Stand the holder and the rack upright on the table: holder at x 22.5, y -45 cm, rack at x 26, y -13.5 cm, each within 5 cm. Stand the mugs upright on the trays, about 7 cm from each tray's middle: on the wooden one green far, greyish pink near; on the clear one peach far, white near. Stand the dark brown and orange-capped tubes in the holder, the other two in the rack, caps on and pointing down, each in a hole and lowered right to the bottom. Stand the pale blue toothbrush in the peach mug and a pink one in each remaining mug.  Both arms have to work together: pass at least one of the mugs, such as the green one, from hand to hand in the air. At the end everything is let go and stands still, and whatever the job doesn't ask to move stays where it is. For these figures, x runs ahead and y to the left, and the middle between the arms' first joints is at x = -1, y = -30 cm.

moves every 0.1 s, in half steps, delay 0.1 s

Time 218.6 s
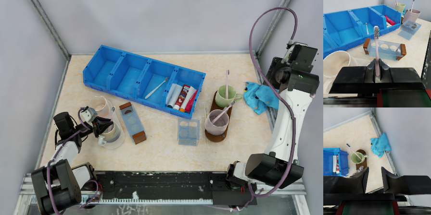C560 R603665370527570566592500462042 L438714356579519558560495420009

L501496496506504502491
L501496496
L503496497
L503496497
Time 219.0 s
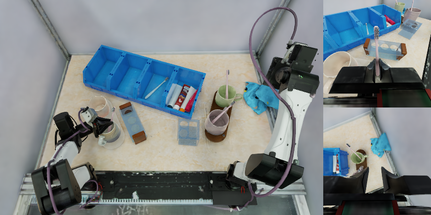C560 R603665370527570566592500462042 L437714356579519558560498420009

L503498497
L503498497
hold
hold
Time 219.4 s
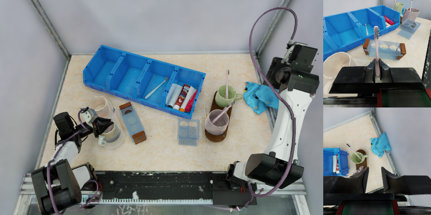C560 R603665370527570566592500462042 L438714356580518558559498419009

hold
L500500500500500500514
L500500500498500499513
L500500500498500499512
hold
